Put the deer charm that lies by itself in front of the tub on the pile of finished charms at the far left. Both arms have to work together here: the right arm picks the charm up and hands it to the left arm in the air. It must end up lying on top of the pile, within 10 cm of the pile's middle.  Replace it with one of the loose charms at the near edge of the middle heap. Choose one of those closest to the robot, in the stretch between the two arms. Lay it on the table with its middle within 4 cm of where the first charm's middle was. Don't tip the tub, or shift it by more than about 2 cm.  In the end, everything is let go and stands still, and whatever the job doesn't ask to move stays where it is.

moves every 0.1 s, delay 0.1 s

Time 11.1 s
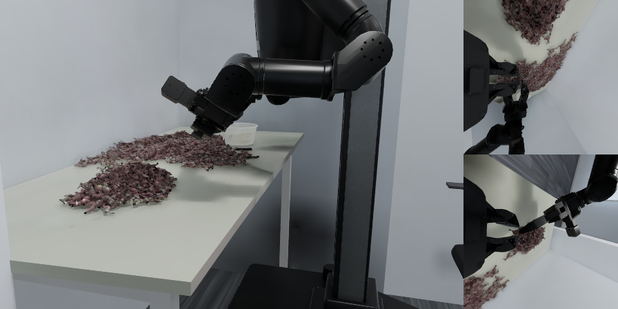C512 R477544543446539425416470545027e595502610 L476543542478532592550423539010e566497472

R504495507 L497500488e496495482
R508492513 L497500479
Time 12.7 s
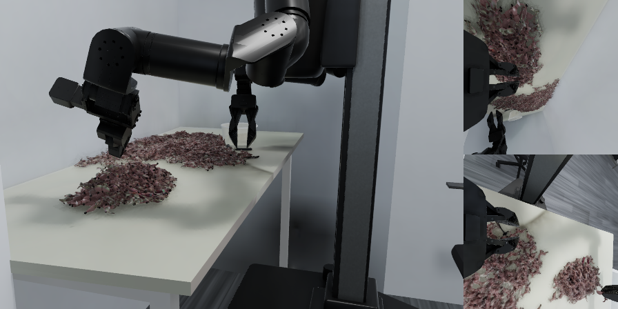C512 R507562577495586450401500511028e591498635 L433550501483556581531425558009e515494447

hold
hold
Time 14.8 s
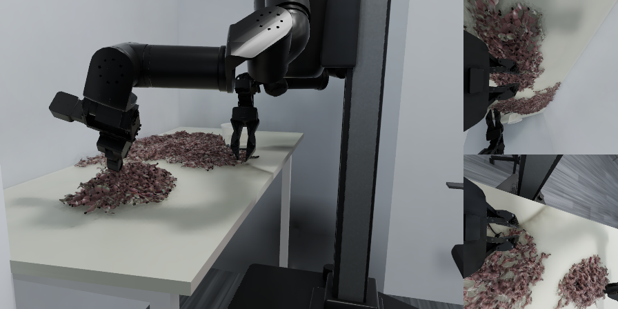C512 R507569573492587450401500516020e592499631 L433555498483556581531425558021e515491444

R507475503 L507458467500500500512e508472473
R504485503 L505463468498500501516
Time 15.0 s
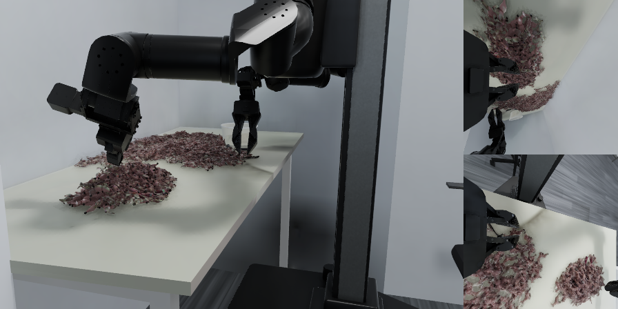C512 R509564574492586450401500516020e593498632 L434547492483555582530424558030e516487440

R502495502 L504472478499500501510
L504486490500500500506
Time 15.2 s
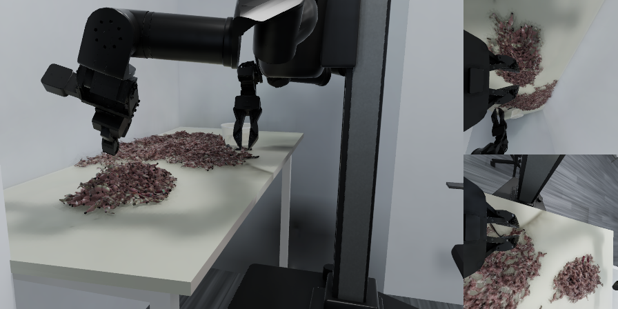C512 R509563574492586450401500516020e594498632 L435541488483556581531425558038e517483437

L502495496
L502500500
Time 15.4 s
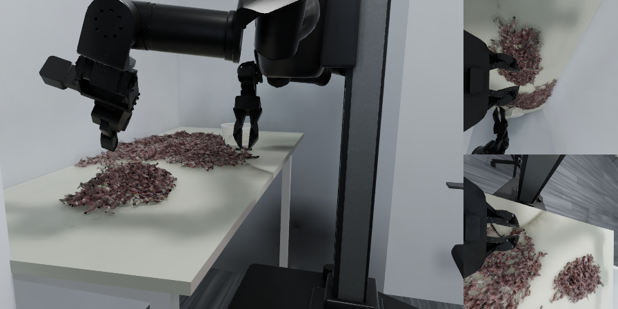C512 R509563574492586450401500516020e594497633 L435540487482556581531425558039e518482436

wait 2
R504499510500501500490
R509497520
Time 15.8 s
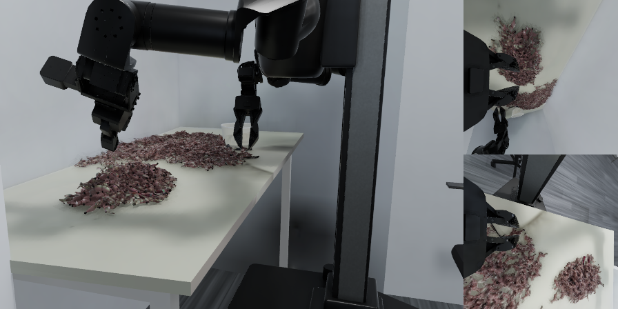C512 R509563575492586450401500516020e595497633 L435540487482556581531425558039e518482436

R517495540501503500490
R523494555501504500490
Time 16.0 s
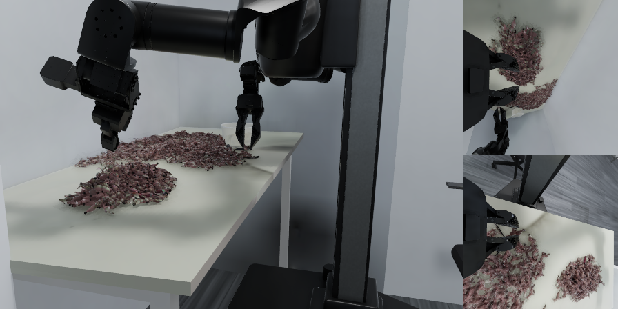C512 R512562580492586450401500517020e598493636 L435540487482556581531425558039e518482436

R527495565501505500490
R528497567501505500490
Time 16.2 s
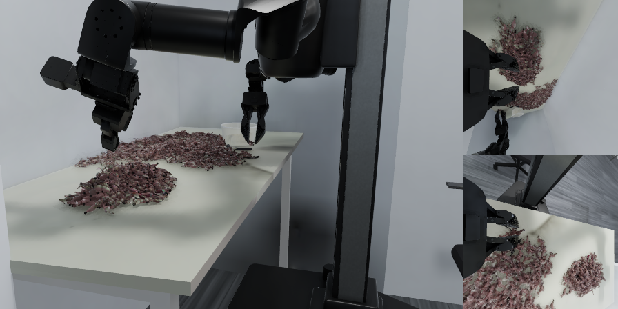C512 R516560590490586450402500519020e604485641 L435540487482556581531425558039e518482436

R530500568502505499490
R530503568502505498490
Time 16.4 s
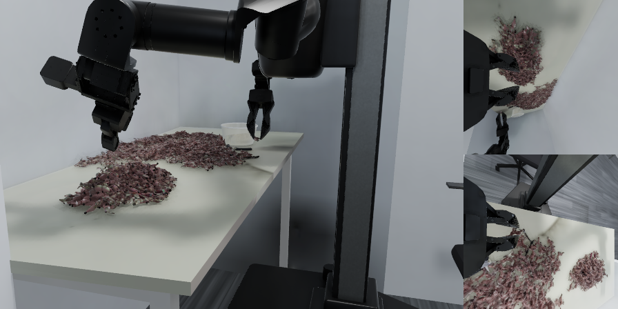C512 R523559606488586450403499522020e611473645 L435540487482556581531425558039e518482436

R530505568502504499490
R529508568502504499490
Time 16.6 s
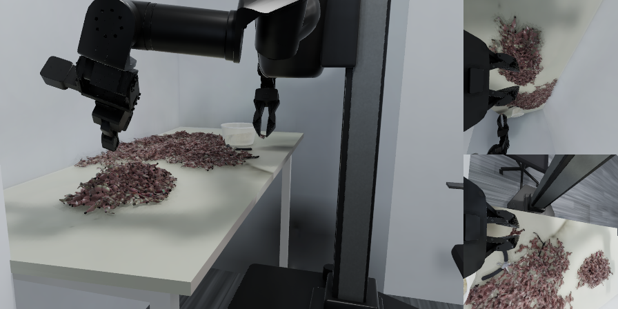C512 R528560618487586451403499524020e614467645 L435540487482556581531425558039e518482436

R525521560501504499490
R520532552501503499490e493506506
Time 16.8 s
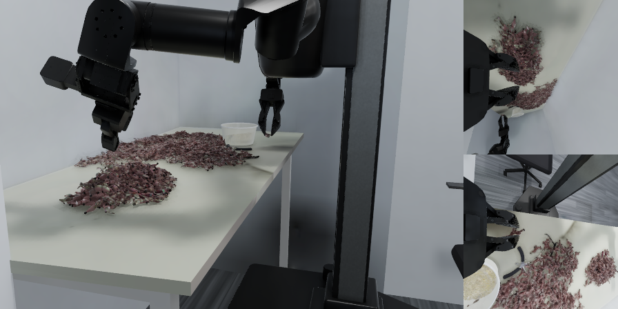C512 R532562627487586451403500525020e615465646 L435540487482556581531425558039e518482436

R511531532e490512505
R503525515
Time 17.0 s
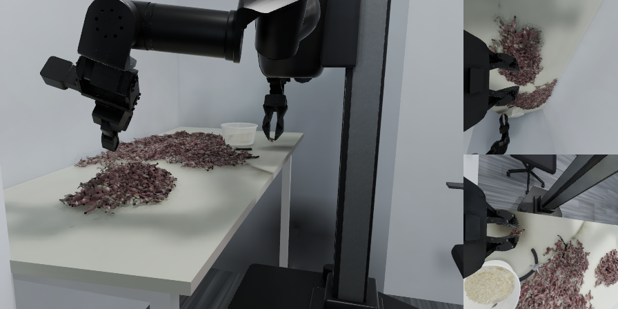C512 R536568637487587452404500527020e614466647 L435540487482556581531425558039e518482436

R500513503
R500504501
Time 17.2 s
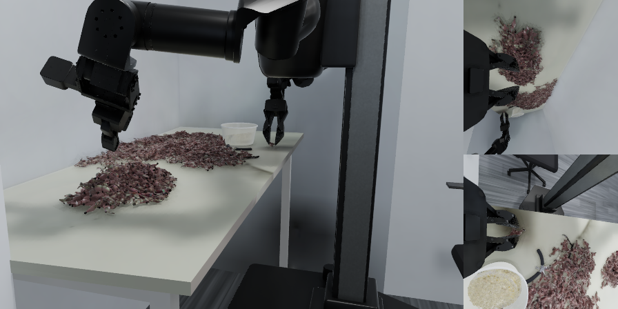C512 R537573639487587452404500528020e612468648 L435540487482556581531425558039e518482436

hold
hold
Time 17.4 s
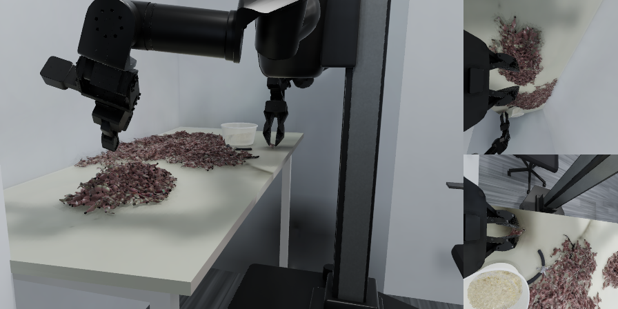C512 R537573639487587452404500527020e612468648 L435540487482556581531425558039e518482436

R499500500500500501514
R499499501500500501508
R501492505500501500511
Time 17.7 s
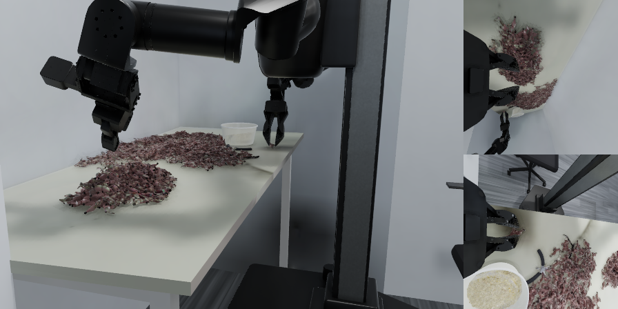C512 R536572639486587452404500527026e612468648 L435540487482556581531425558039e518482436

R503485509500501500506
R505465515500500500513
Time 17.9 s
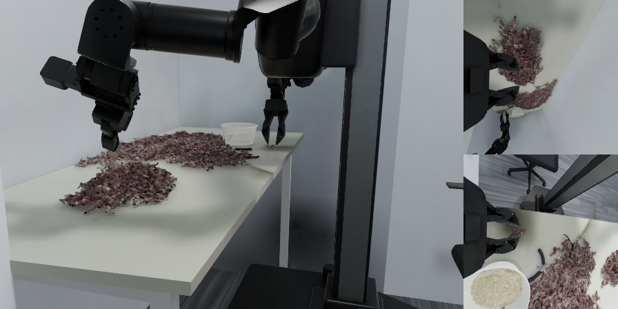C512 R537570641486587452404500528030e613466648 L435540487482556581531425558039e518482436

R506448519500500500511
R504454518501500501512
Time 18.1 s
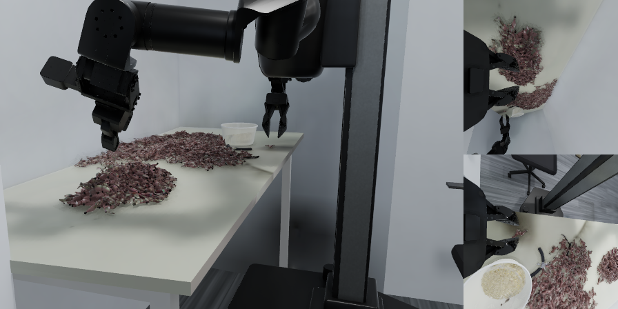C512 R538560644486586451404500528038e615463647 L435540487482556581531425558039e518482436

R504467513501500500507
R503484506
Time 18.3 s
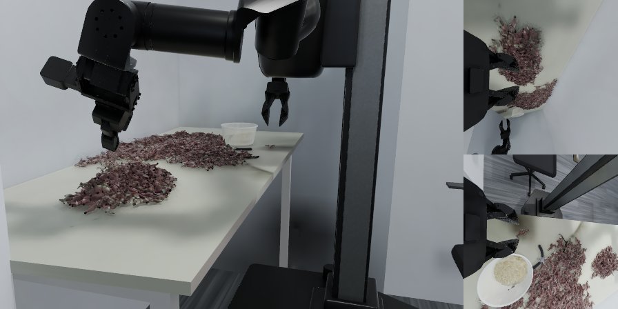C512 R539553646486587452404500528043e617460647 L435540487482556581531425558039e518482436

R500494503
hold
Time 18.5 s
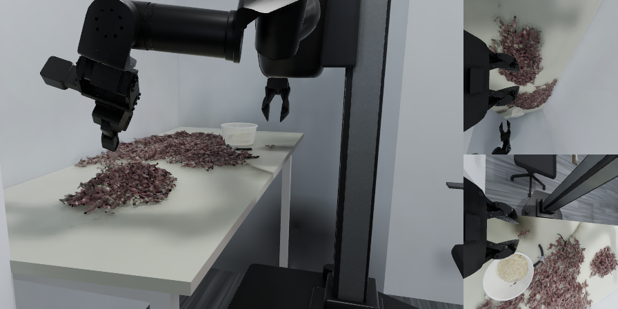C512 R539551647486587452404500528044e617459646 L435540487482556581531425558039e518482436

hold
hold
